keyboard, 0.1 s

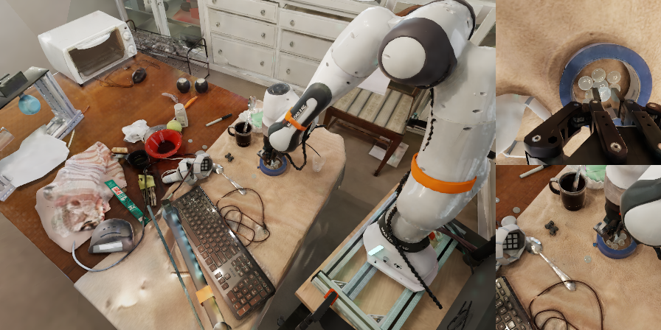R 92 860 676, 0 100 -1, -77 0 -64, 17. Camera 888, 0 80 61, 100 0 0

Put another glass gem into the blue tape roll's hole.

> x17
